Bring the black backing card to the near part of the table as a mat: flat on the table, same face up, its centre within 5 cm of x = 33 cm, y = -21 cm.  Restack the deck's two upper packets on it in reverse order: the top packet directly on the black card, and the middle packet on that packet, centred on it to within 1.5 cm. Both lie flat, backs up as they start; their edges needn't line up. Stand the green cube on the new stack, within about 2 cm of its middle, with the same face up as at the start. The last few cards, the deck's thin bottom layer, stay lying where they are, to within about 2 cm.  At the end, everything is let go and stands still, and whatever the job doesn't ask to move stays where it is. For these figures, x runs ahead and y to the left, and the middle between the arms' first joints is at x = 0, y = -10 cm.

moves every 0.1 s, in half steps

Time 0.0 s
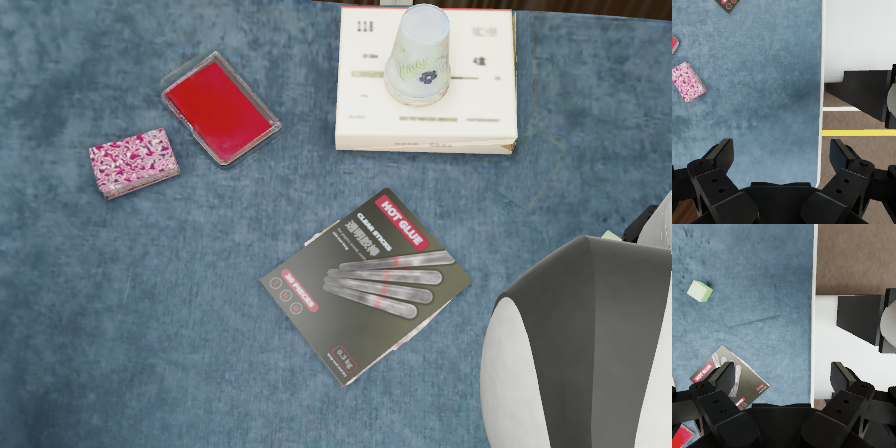C565 R548636288501600499490499400085e538552171 L426634302501600503488503401085e412552182

R486514521500496500460
R473528542500492500460
R459544561498486500460
R450556576496480500460
R444562582494478500460
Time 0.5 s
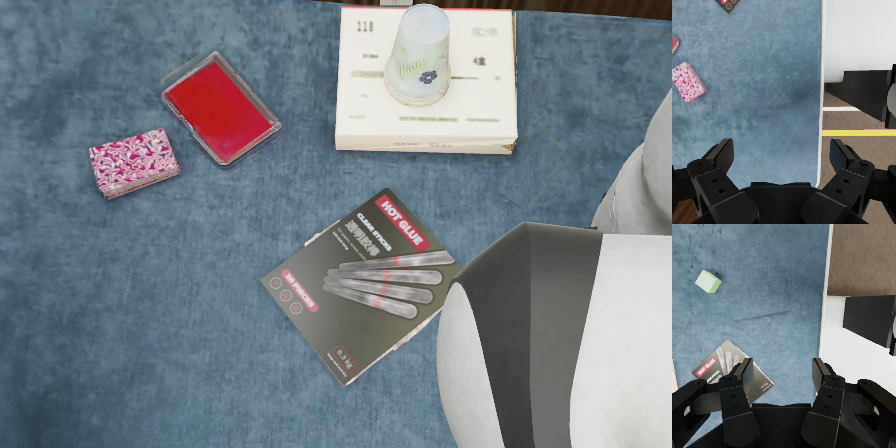C565 R544641294503600500496500400049e539549178 L426634302501600503488503401085e412552182

R457548565494482502468
R459548567494482502478
R457548569496480502487
R452554578498476502500
R459544561496482502500
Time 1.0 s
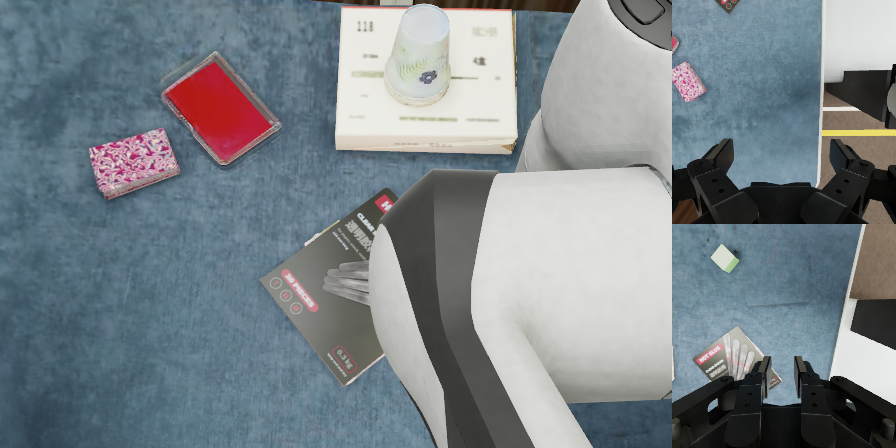C565 R537649305503600499507499400022e539545193 L426634302501600503488503401085e412552182

R459550563496480502500
R457552567496478502500
R452558578496476502500
R463548561496482502500
R461554565496480502500
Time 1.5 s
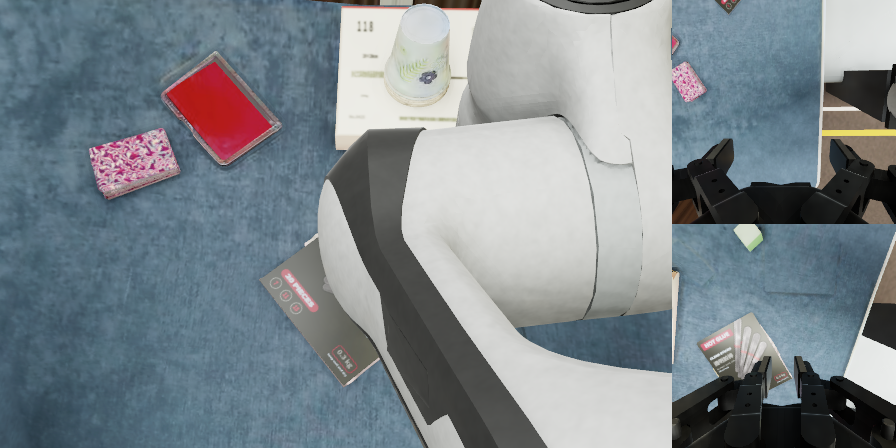C565 R530656315503600498518497402022e539543208 L426634302500600503488503401085e412552182

R461556567496478500500
R456562576498476500500
R465552561498480500500
R465556563498480500500
R465560567498478498500
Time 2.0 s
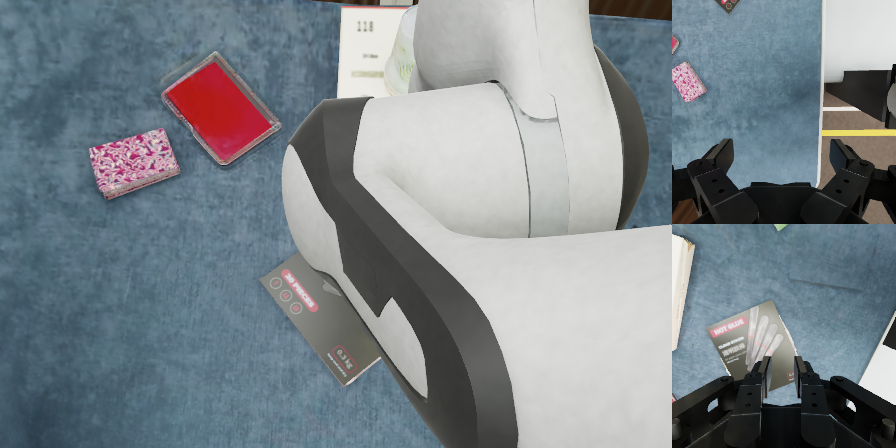C565 R523664324502600497529496404022e538545223 L426634302500600503488503401085e412552182

R462566575498474498500
R469554563498480498500
R469560565498478498500
R467564567498476498500
R461570573498474498500
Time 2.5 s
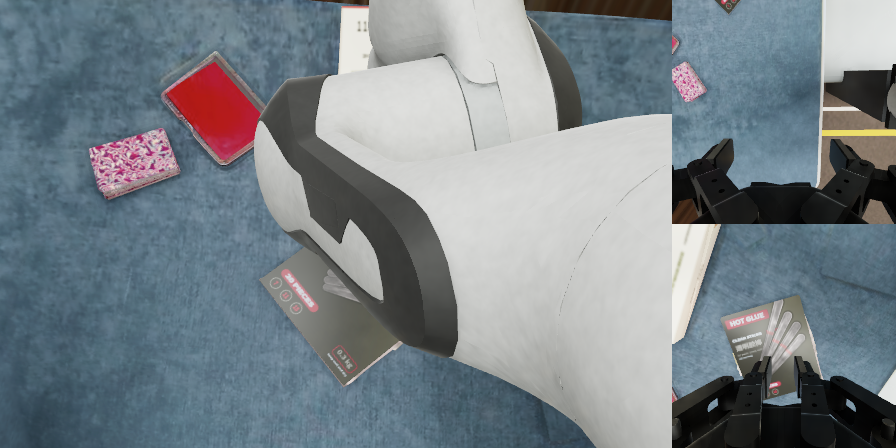C565 R517673333503600496540495408022e537549236 L426634302501600503488503401085e412552182

R470558558500480498500
R468566561500480498500
R469570563498478498500
R463578569498474498500
R470564556500480498500
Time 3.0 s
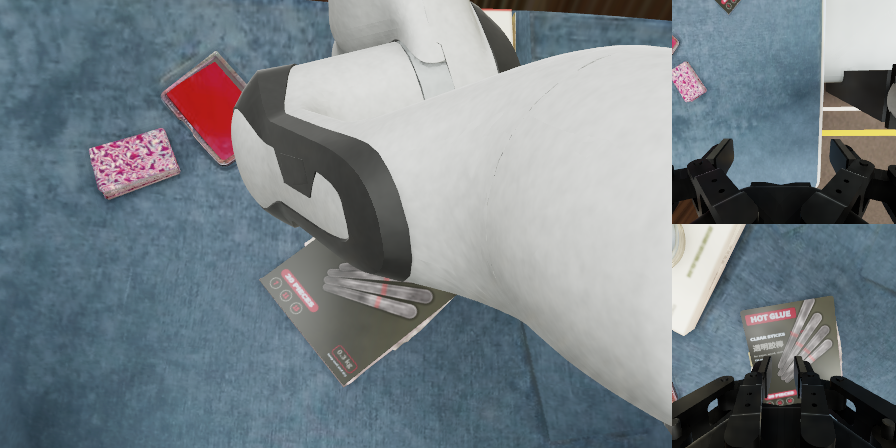C565 R512683342504600494550493414022e535555249 L426634302501600503488503401085e412552182

R472568554500480500500
R476568548500480500500
R480566548500480500500
R481562544500482498500
R483550537500484498500
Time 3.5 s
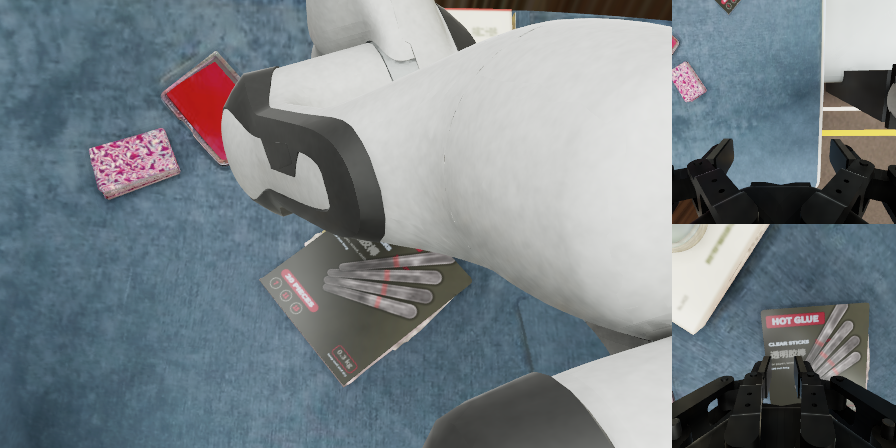C565 R508692348504600494558492419022e533562258 L426634302501600503488503401085e412552182

R486544529500488498500
R490540525502490500500
R494536521502490500500
R495536518502492500500
R495534516502492500500
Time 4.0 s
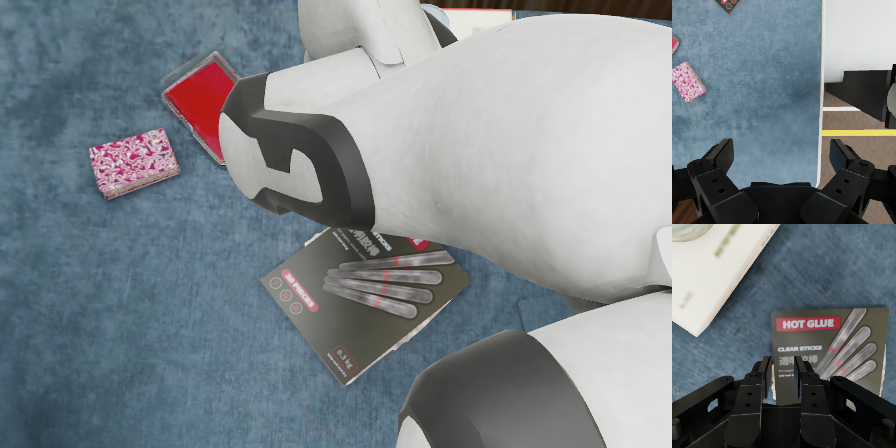C565 R507697350504600493560492421022e532565262 L426634302501600503488503401085e412552182

R495534516502492498500
R495534516502492498500
R495528514502492498500
R495522514502494500500
R497518512
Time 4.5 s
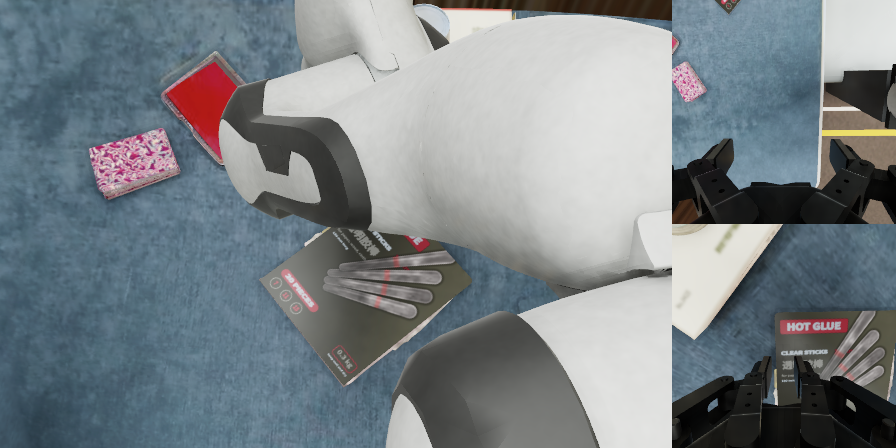C565 R506700351504600493561492422022e532568264 L426634302501600503488503401085e412552182

R499514512
R499514510
R499514510
R499512508
R500510506
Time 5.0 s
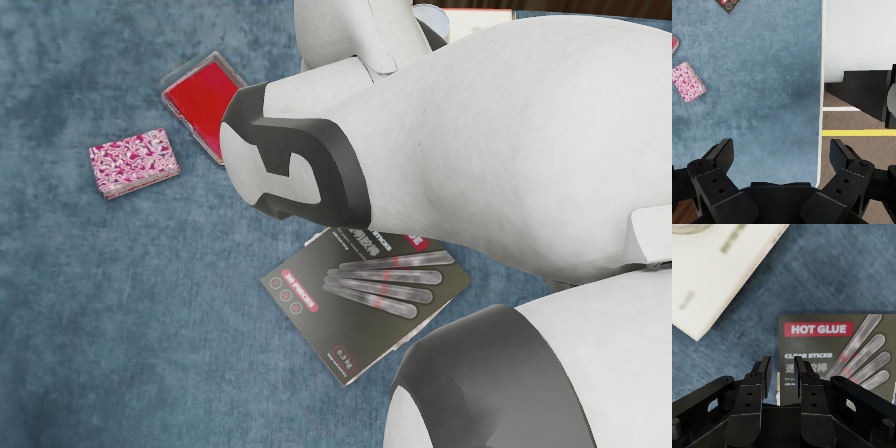C565 R506701352504600494563492423022e532568265 L426634302500600503488503401085e412552182

R500506504
hold
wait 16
R502510502
R502518506
R503526510
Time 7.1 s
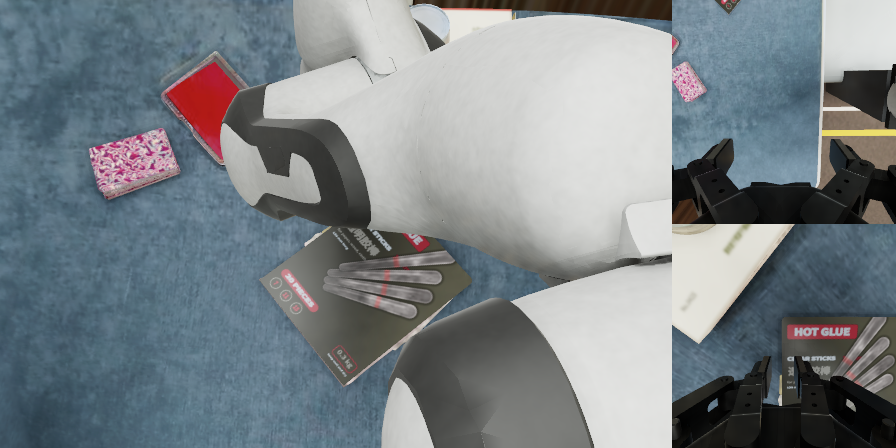C565 R506702352505600494563493423022e532569266 L426634302501600503488503401085e412552182

R503532510
R501534512
R501532514
R499528516
R499524516
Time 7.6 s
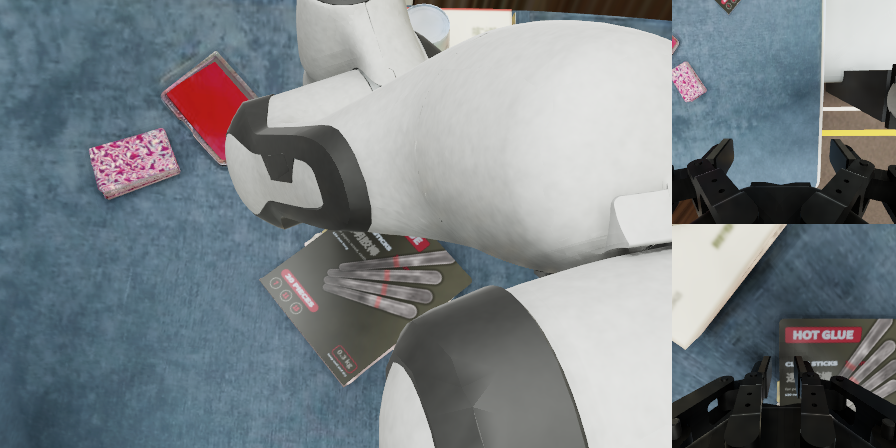C565 R506706352505600493563492423022e532571268 L426634302501600503488503401085e412552182

R499520516
R499520516
R499520516
R499520516
R499518514
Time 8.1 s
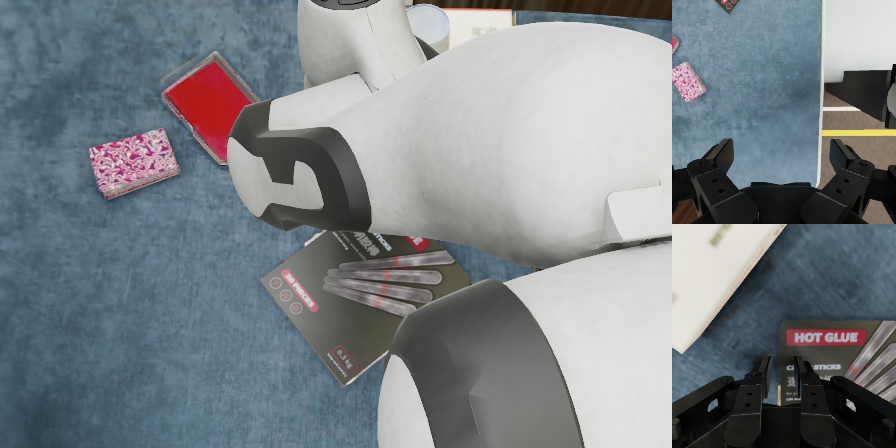C565 R506708352505600493563492423022e532572268 L426634302501600503488503401085e412552182

R499514514
R499512514
R499510514
R499510514
R499510512
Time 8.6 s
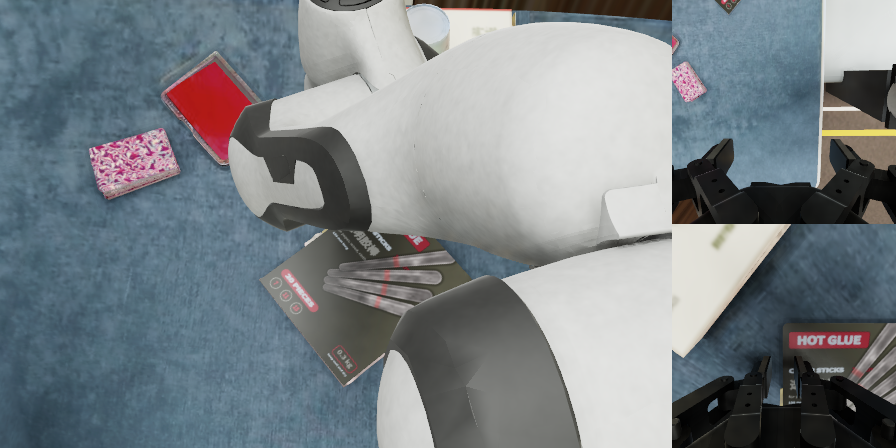C565 R506708353504600494563492423022e532573269 L426634302501600503488503401085e412552182

R499510508
R498508506
R498508504
R498508502
R498508502
R498508500
R502504496
R505498490
R511494481
R514492471
R514488451
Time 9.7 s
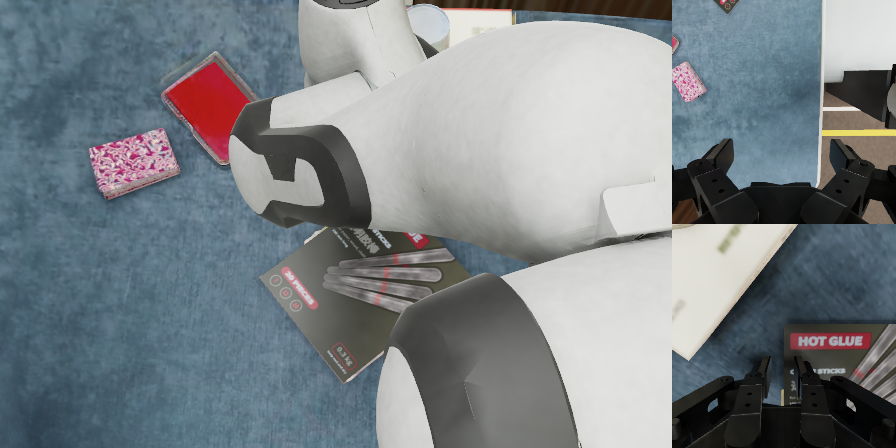C565 R506709354504600495563493423022e532573269 L426634302501600503488503401085e412552182

R515486433
R515486413
R513484403
R510488397
R510488395
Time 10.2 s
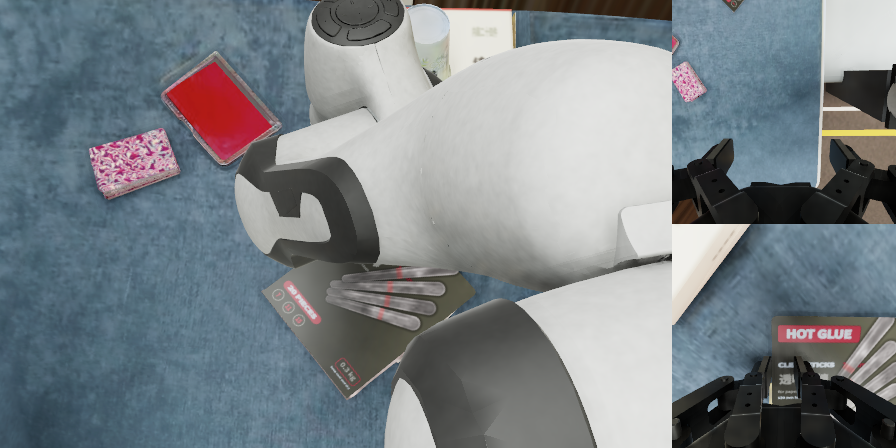C565 R508708345504600495564494424022e532568265 L426634302501600503488503401085e412552182

R508484393
R506486391
R504486393
R504490393
R504490393
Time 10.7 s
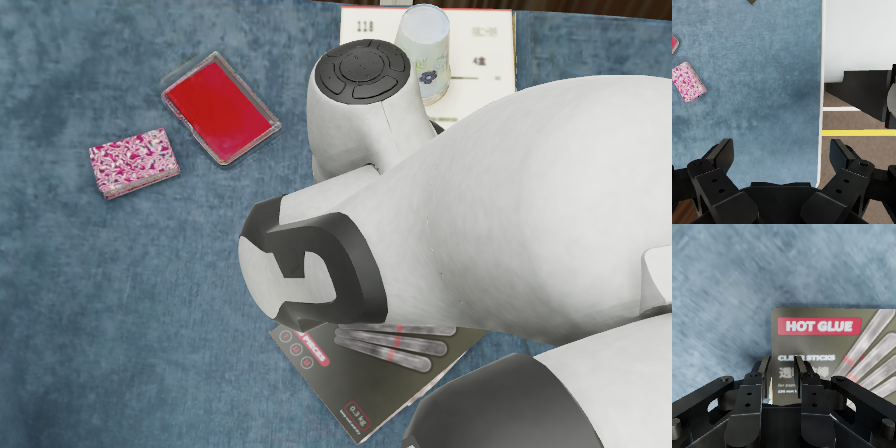C565 R508708333504600495564494424022e532563259 L426634302501600503488503401085e412552182

R506490393
R506490399
R505494403
R505494413
R503490430
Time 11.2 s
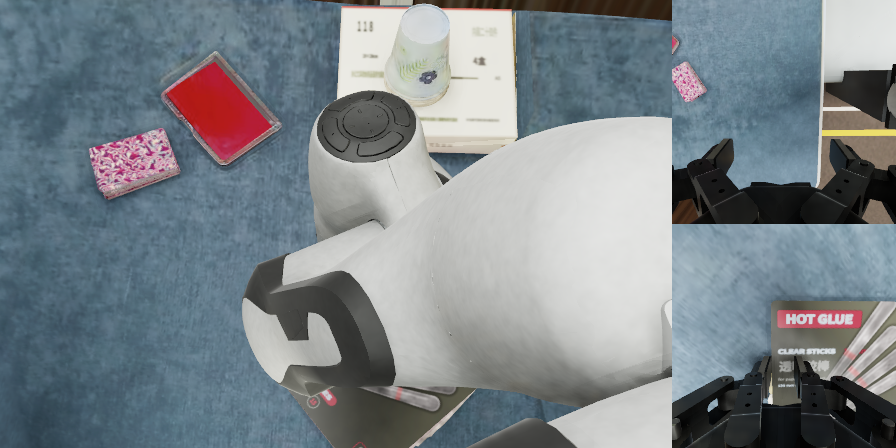C565 R509708322504600495564494424022e533559254 L426634302501600503488503401085e412552182

R503490436
R504490442
R504494444
R504494446
R502492446
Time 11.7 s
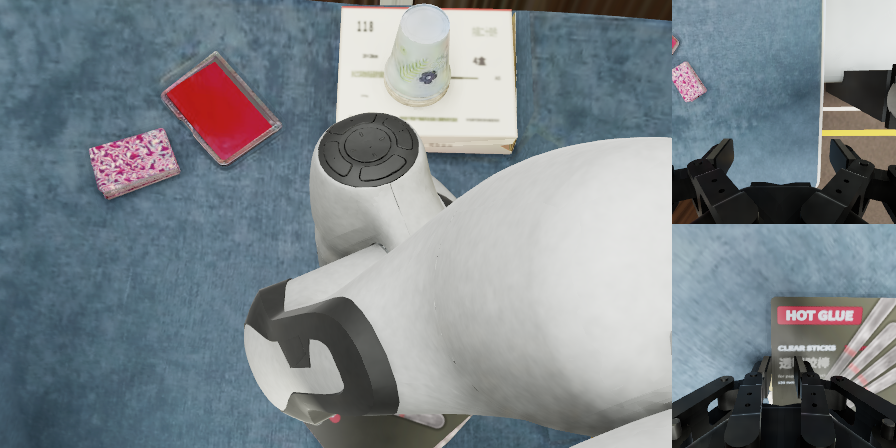C565 R509708318504600495564494424022e533557252 L426634302501600503488503401085e412552182

R504494444
R502488448
R503488454
R501490460
R501488466
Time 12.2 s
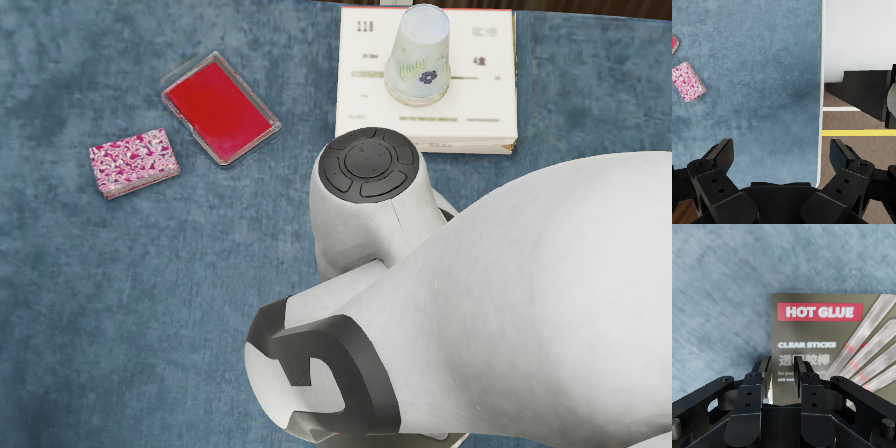C565 R509708315504600495565493424022e533557251 L426634302501600503488503401085e412552182

R502492468
R502492470
R502492470
R502492470
R502492470
R502494470
R502494472
R500492480
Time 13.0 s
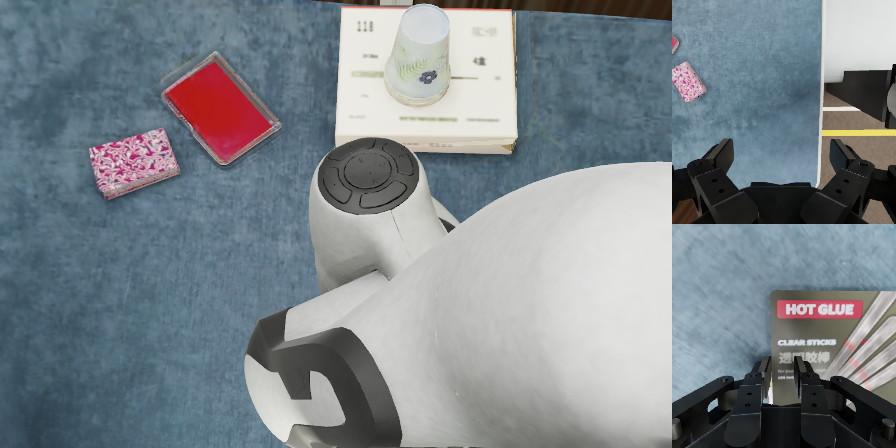C565 R509708312504600494564493423022e533556250 L426634302501600503488503401085e412552182

R501492488
R500494496
R500496502
R500500504
R500502504
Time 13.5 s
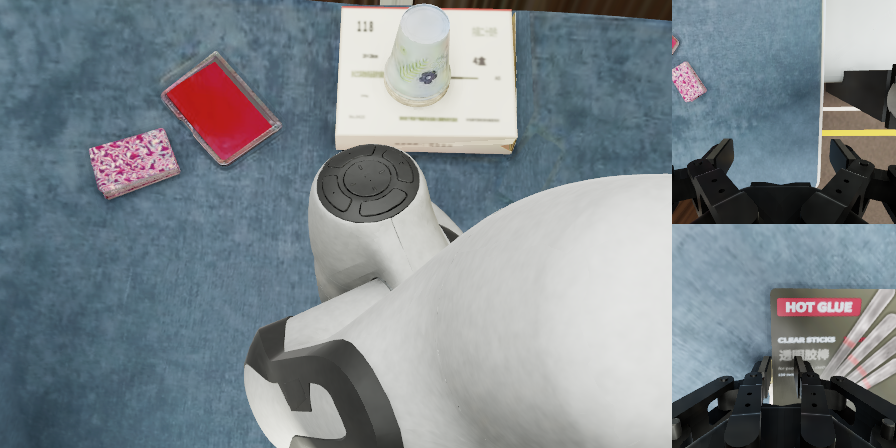C565 R510708310505600494563493423022e533555248 L426634302501600503488503401085e412552182

R500504504
R500506504
R500506504
R500508504e500498496
R500508506e500498496
R500510506e500498496
R502510506e502498496
R502510506e502498496
R503512508e502498496
R503512508e502498496
R503512508e502498496
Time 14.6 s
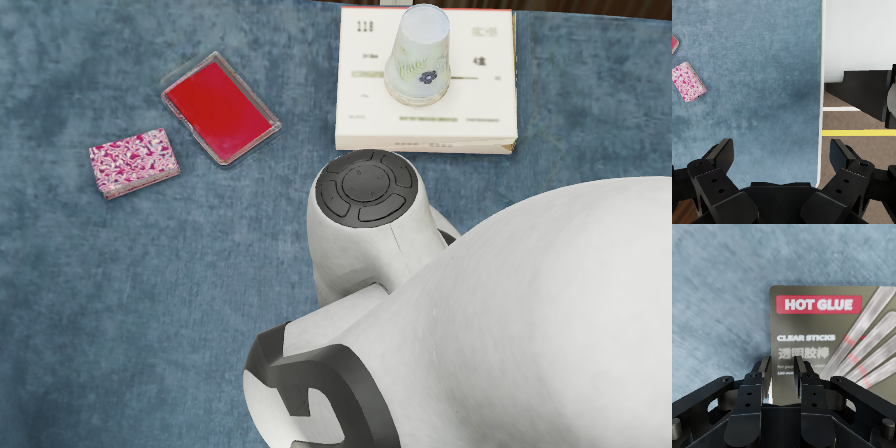C565 R509708310504600494563493423022e533555248 L426634302501600503488503401085e412552182

R503512508e502498496
R503512508e502498498
R502512506e504498498
R502510506e504498496
R502508504e506496496
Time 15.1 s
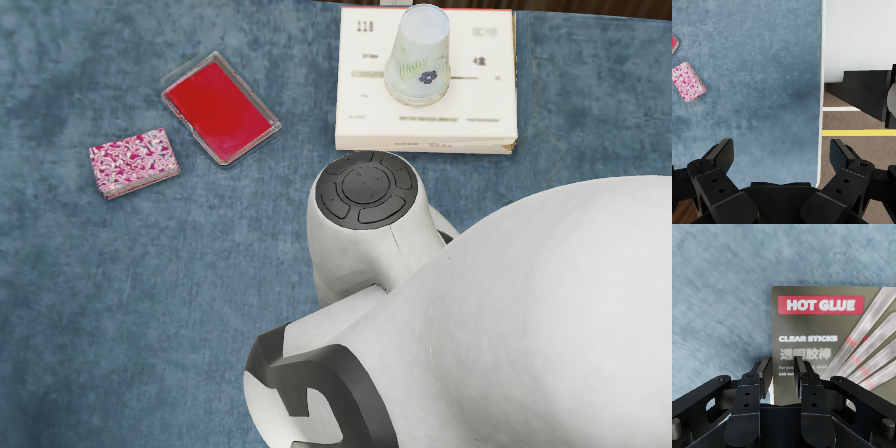C565 R509708310504600495563493423022e532555249 L426634302501600503488503401085e412552182

R504508504e506496494
R502494504
R500482506
R487466517498502500506
R472450528498502500506
R451448542498506500500
R431448547498508500500
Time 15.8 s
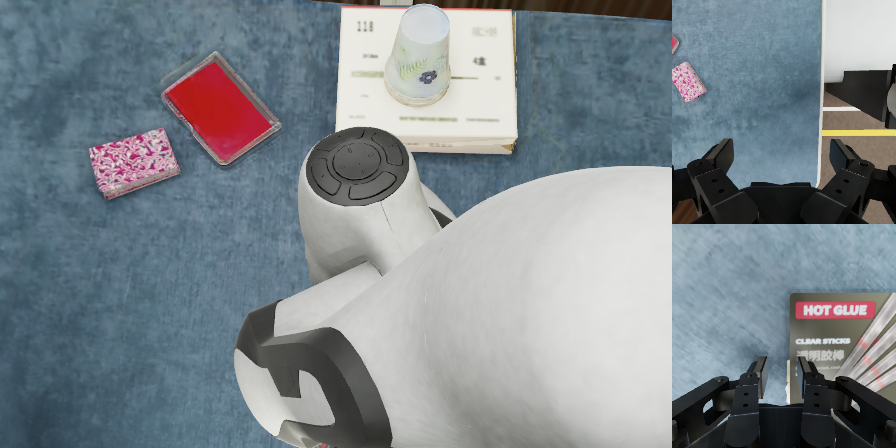C565 R506705316504600497562495422028e532555249 L426634302501600503488503401085e412552182

R417454548498510500500
R411464549496512500500
R410474551494512502500
R412484555494512502500
R412488557494512502500
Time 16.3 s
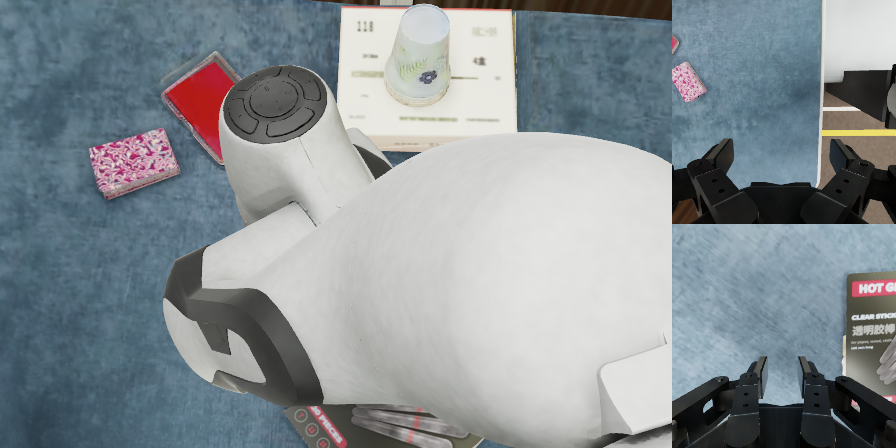C565 R492700326504600499558497418028e527558251 L426634302501600503488503401085e412552182

R412490559494512502500
R412490559494512502500
R410490559494512502500
R408490559494512502500
R410490559494512502500
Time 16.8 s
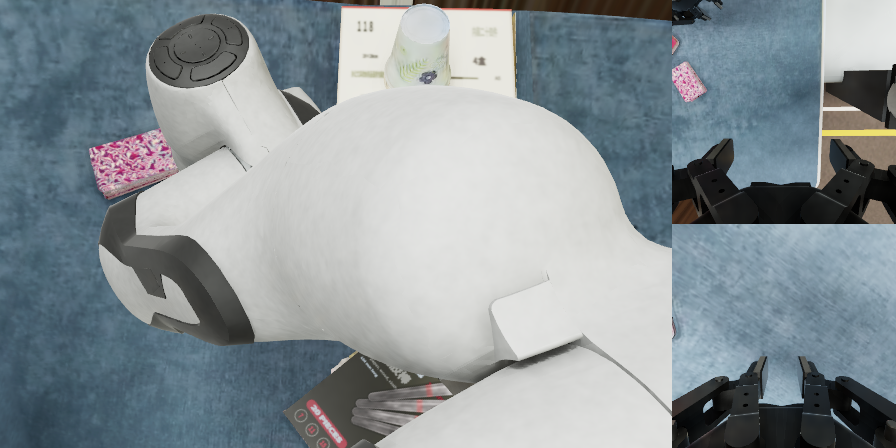C565 R478700338503600500552499415028e522564258 L426634302501600503488503401085e412552182

R408490559494512502500
R410490561494512502500
R410490561494512502500
R411492563494512502500
R411492565494512502500
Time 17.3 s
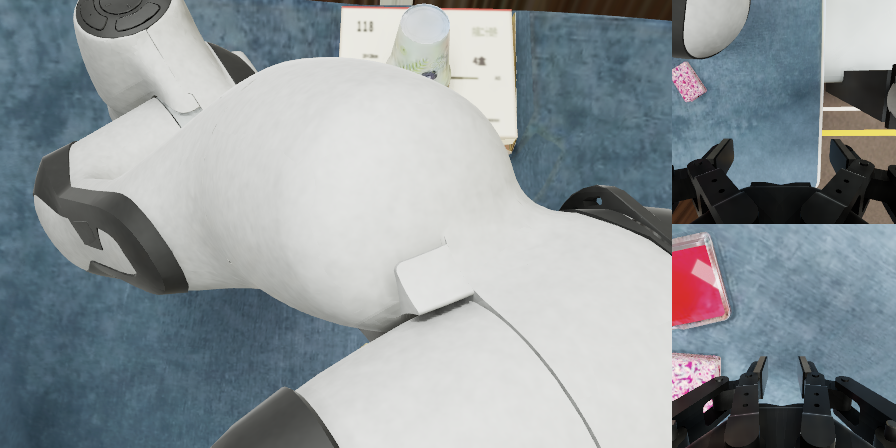C565 R464700349502600501547500412028e516573265 L426634302501600503488503401085e412552182

R411492565494512502500
R414494563494512502500
R420494556494510502500
R429492547494510502500
R439490541494508502500
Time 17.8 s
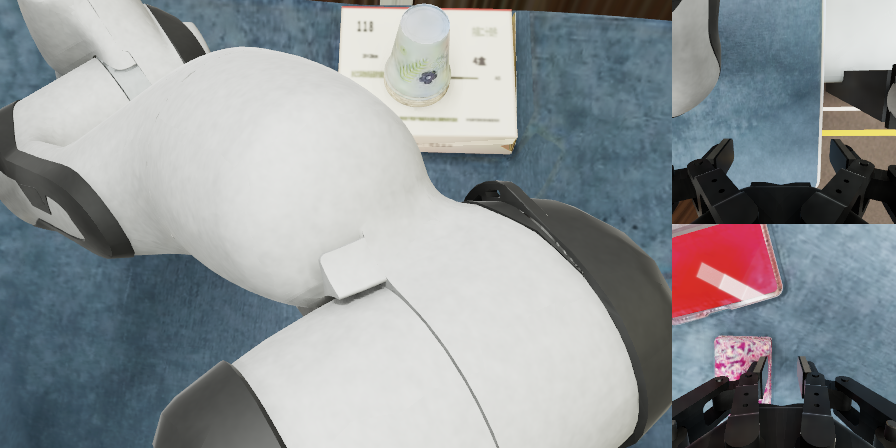C565 R451702359502600502542501409028e509584270 L426634302501600503488503401085e412552182

R452486530494506502500
R460486523494506502500
R465486519494504502500
R469484514492504503500
R471484512492504503500
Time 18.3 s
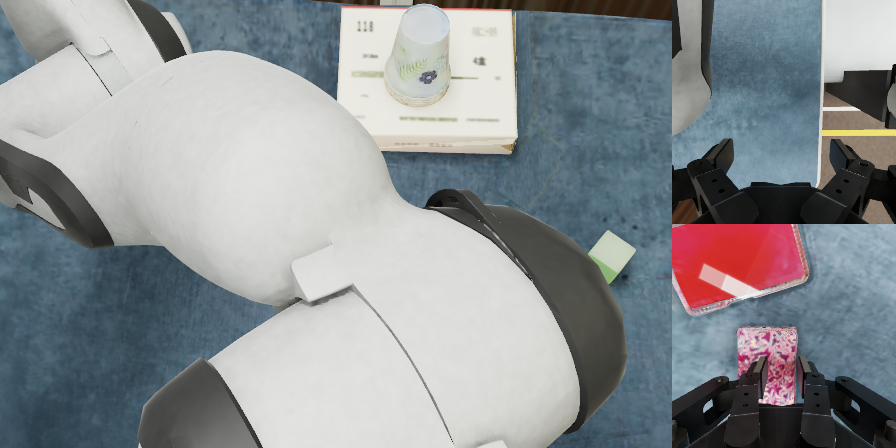C565 R446704363502600502540501409028e506591273 L426634302501600503488503401085e412552182

R473482512492504505500
R473482510494504504500
R473482510494504504500
R476482504494502502500
R480482502492502503500
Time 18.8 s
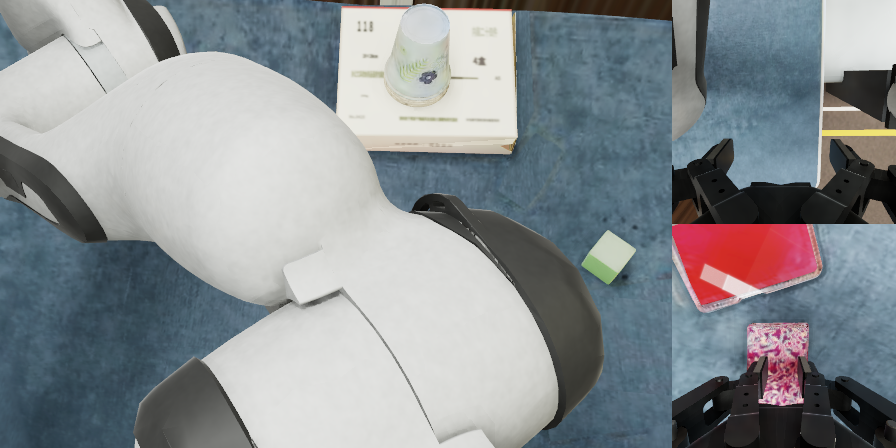C565 R444705365502600503540502408028e505594274 L426634302501600503488503401085e412552182

R482482499492502503500
R484482497492502505500
R484482497494502504500
R486482495494502504500
R488482495494500502500
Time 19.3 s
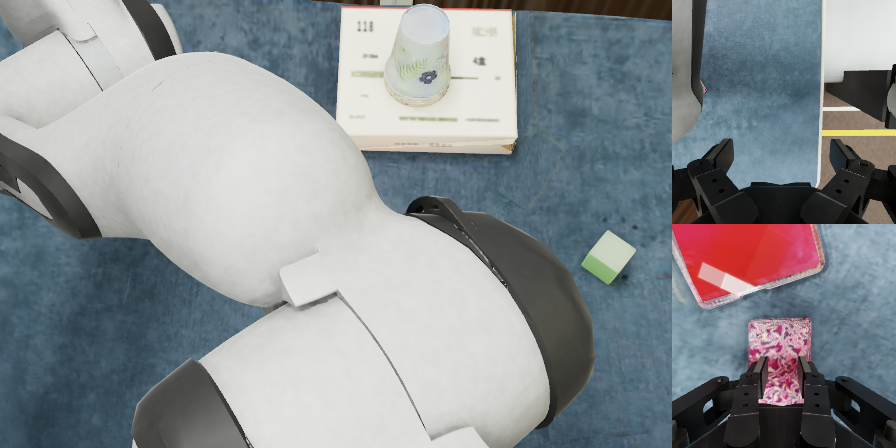C565 R443704365501600501539501408028e505595274 L426634302501600503488503401085e412552182

R492484497
R496488498
R500494498
hold
hold
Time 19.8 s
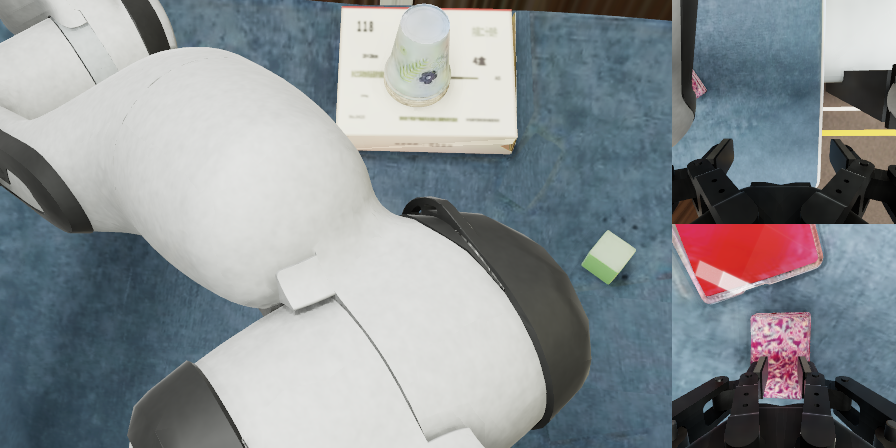C565 R442702365501600500538499408028e504595274 L426634302501600503488503401085e412552182

hold
R504506502
R504510504500502502500
R504512506
R505512508
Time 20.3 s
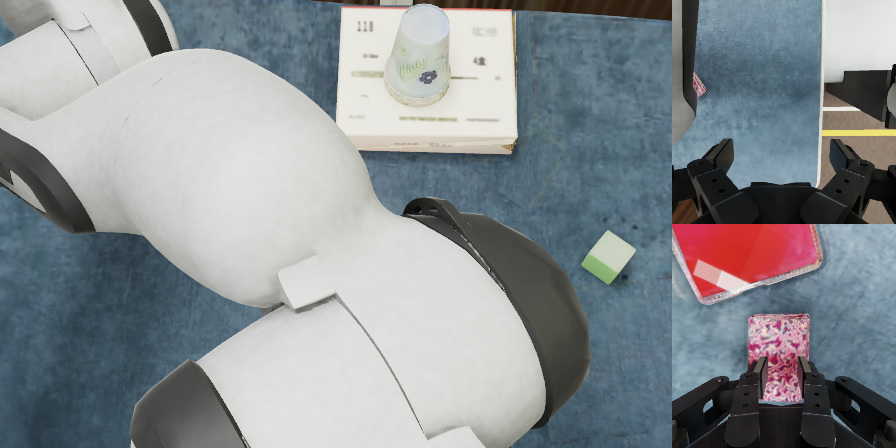C565 R442703365501600499539499408028e504596274 L426634302501600503488503401085e412552182

R503512508
R499510508
R497510508
R497510508
R497510508
R497510508
R497510508
R497510508
R497510508
R497510508
R496510506
R496510506
R496510506
R500502502
R502496498
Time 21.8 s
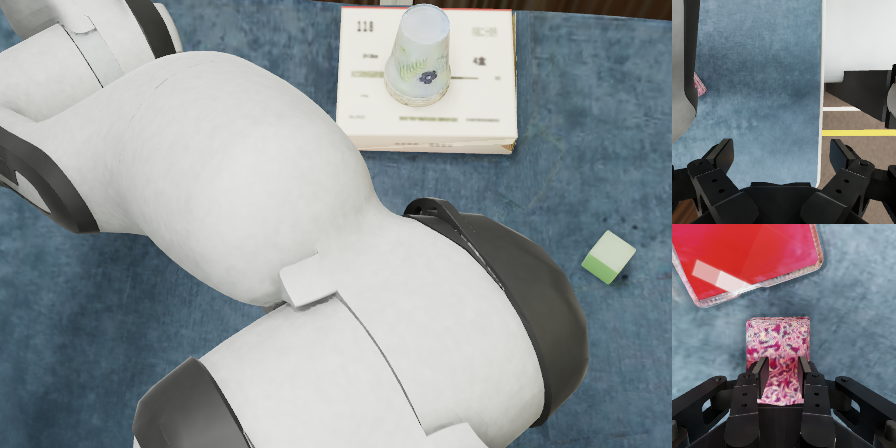C565 R443705365501600499538498408028e504597274 L426634302501600503488503401085e412552182

R502496498502500502540
R502496498502500502540
R502496498502500502540
R504494496502500502540
R504492496502500502536
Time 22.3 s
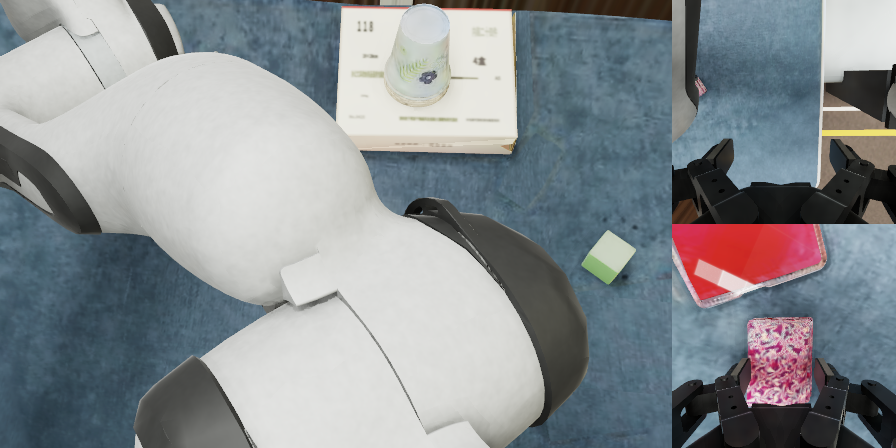C565 R442705366500600500538500408062e504597274 L426634302501600503488503401085e412552182

R504492494500500500527
R504490494500500500519
R504488494500500498510
R504488494
R504492496
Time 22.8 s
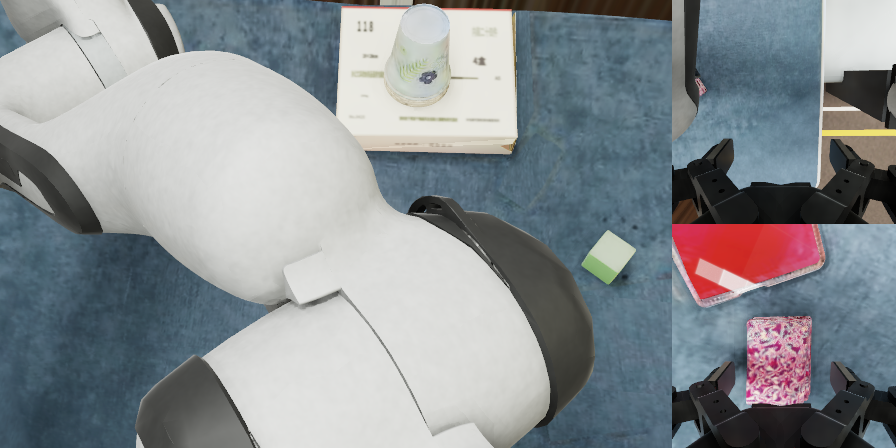C565 R443704365500600500538500408085e505596274 L426634302501600503488503401085e412552182

R504496496
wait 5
R500506506
R498512506
R497518508
R497522510
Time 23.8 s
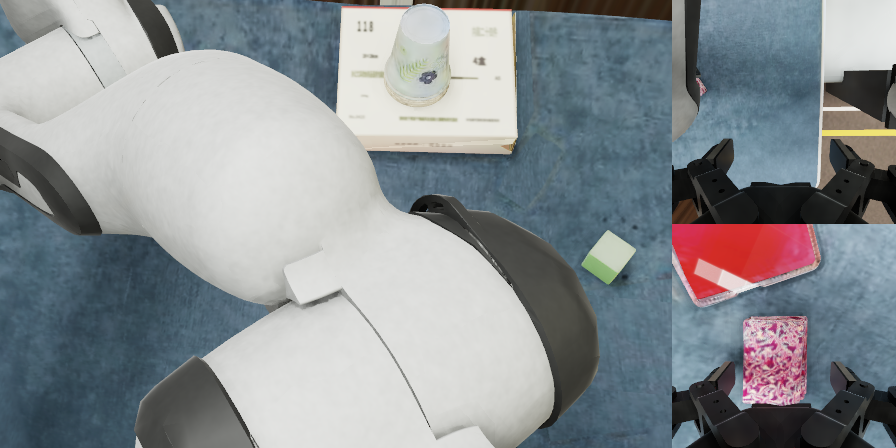C565 R443704364500600499539499408085e505595274 L426634302501600503488503401085e412552182

R497522510
R495520512
R495516514
R495512514
R493510517
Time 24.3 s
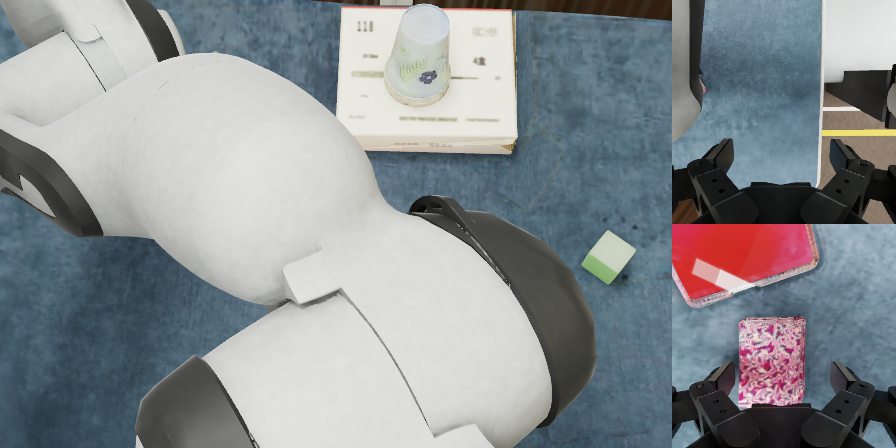C565 R443706364500600499538499408085e505596274 L426634302501600503488503401085e412552182

R493510517
R495510514
R497510510
R498506506
hold
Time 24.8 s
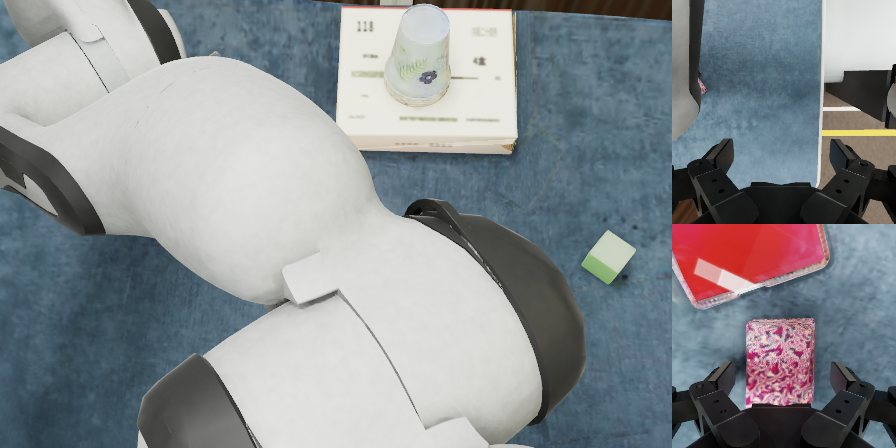C565 R442707366500600499538500408085e504598275 L426634302501600503488503401085e412552182

hold
R500496498
R502496496
R502498496
R504498496
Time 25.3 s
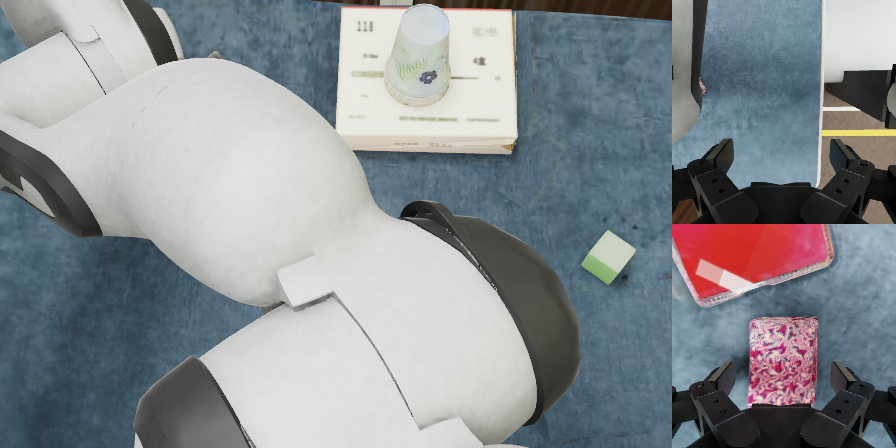C565 R442707366500600500538500408085e504599275 L426634302501600503488503401085e412552182

R504498496
R504498496
R504498496
R502498498
R502498498
R502496498
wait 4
R500496500
R500496500
hold
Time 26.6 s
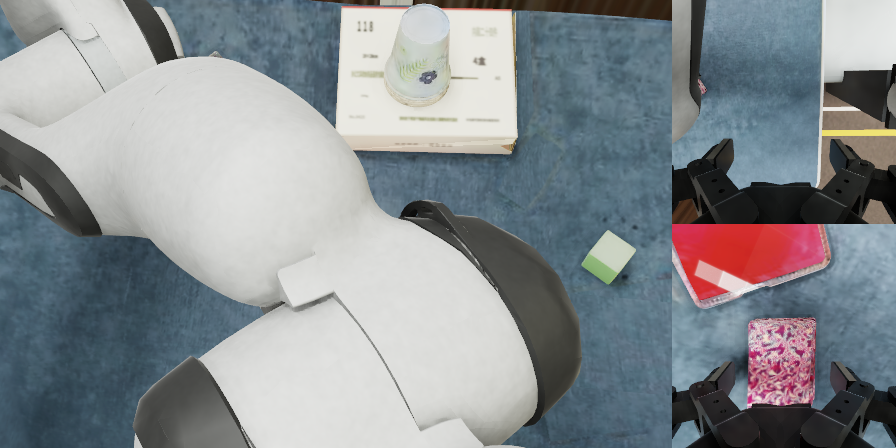C565 R442707366501600500538500408085e504598275 L426634302501600503488503401085e412552182

hold
hold
hold
R500500500500502502460
R500500500500502502460
R500500500500502502460
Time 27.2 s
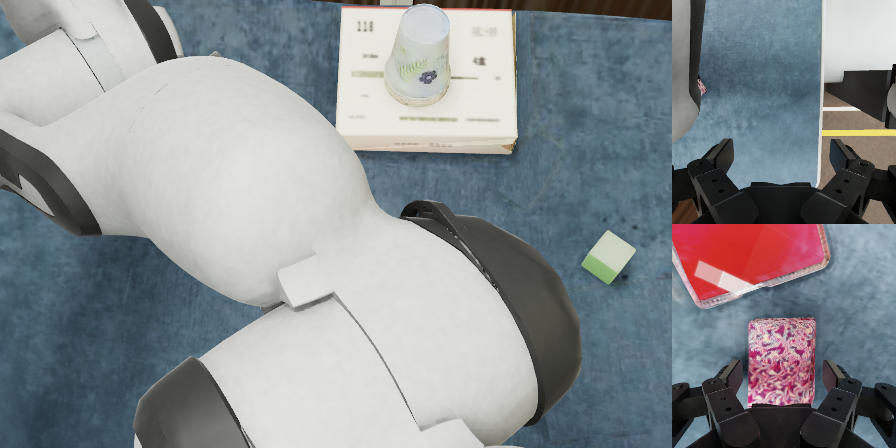C565 R442707366501600500538499407067e504598275 L426634302501600503488503401085e412552182

R500500500500500502460
R500500500500500502460
R500500500500500502460
R500502500500500502460
R500502500500500502460
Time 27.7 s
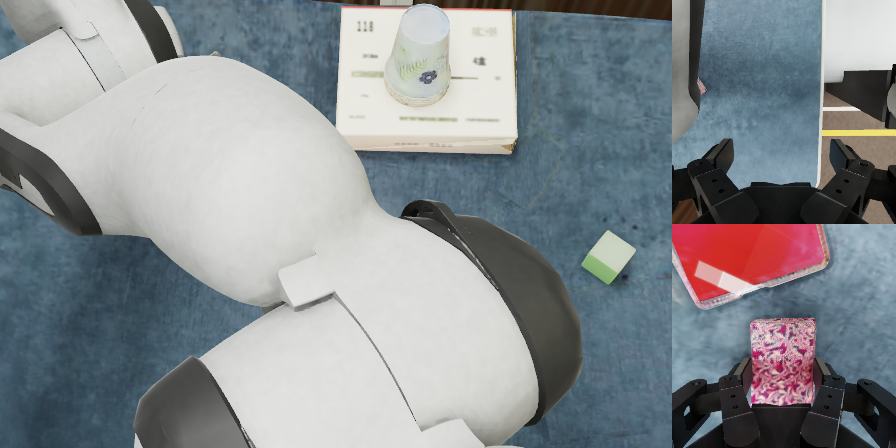C565 R442707366501600500538499407053e504598275 L426634302501600503488503401085e412552182

hold
hold
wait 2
R502480494
R507460489
R526452470
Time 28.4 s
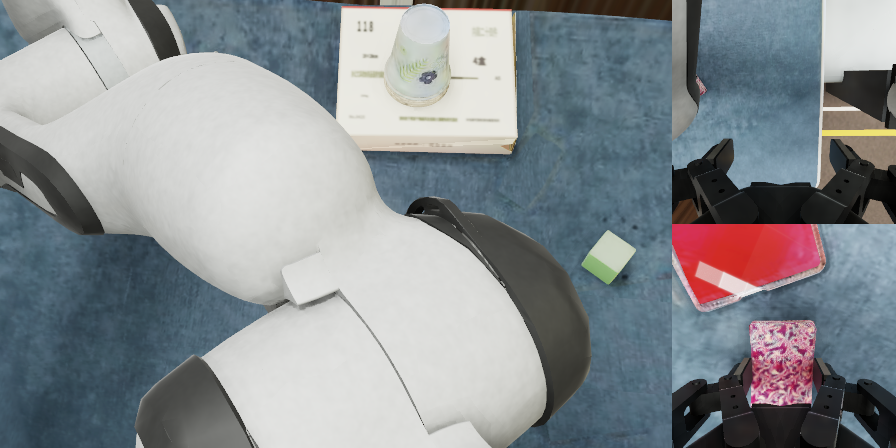C565 R443705366501600500537500407053e505595274 L426634302501600503488503401085e412552182

R545450452
R559454435
R568464425
R572470418
R574474414
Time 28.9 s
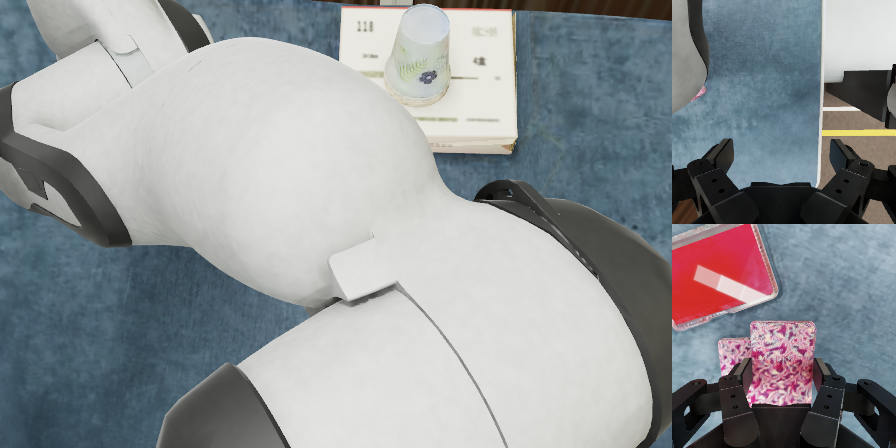C565 R454699357501600500537500407053e511581269 L426634302501600503488503401085e412552182

R553480434
R553482436
R553484436
R561486431
R546488448
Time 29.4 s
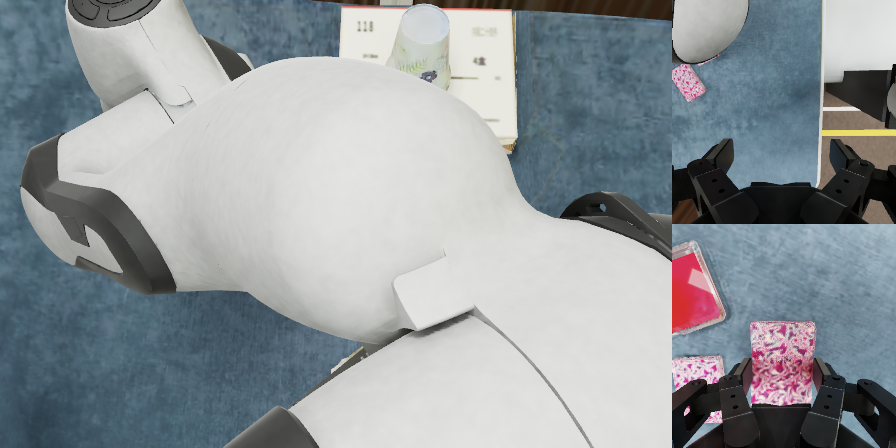C565 R465697345501600500536499407053e517569262 L426634302501600503488503401085e412552182

R548488446
R550488444
R557488437
R543488453
R546488450
